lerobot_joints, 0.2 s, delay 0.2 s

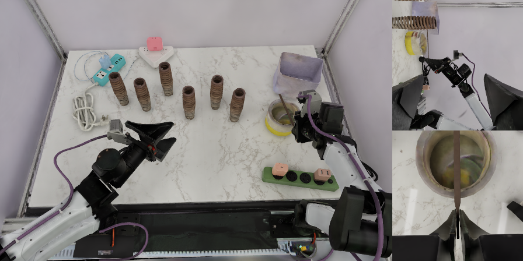R joints -9 66 34 -12 -16 -14, 305 -309 90, 73 18 -66, 23 -97 -1, 6. L joints -42 30 12 18 -8 -89, 207 104 232, 83 -55 0, -1 0 100, 85. Camera -184 15 936, 49 1 -87, 2 -100 -1
{"right_j1.pos": -9.4, "right_j2.pos": 66.2, "right_j3.pos": 34.4, "right_j4.pos": -12.5, "right_j5.pos": -16.2, "right_j6.pos": -14.4, "right_grip.pos": 6, "left_j1.pos": -41.8, "left_j2.pos": 29.7, "left_j3.pos": 12.1, "left_j4.pos": 18.1, "left_j5.pos": -8.5, "left_j6.pos": -89.1, "left_grip.pos": 100}

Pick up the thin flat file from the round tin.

{"right_j1.pos": 2.9, "right_j2.pos": 56.0, "right_j3.pos": 51.6, "right_j4.pos": -36.6, "right_j5.pos": -14.5, "right_j6.pos": -11.6, "right_grip.pos": 0, "left_j1.pos": -41.8, "left_j2.pos": 29.7, "left_j3.pos": 12.1, "left_j4.pos": 18.1, "left_j5.pos": -8.5, "left_j6.pos": -89.1, "left_grip.pos": 100}
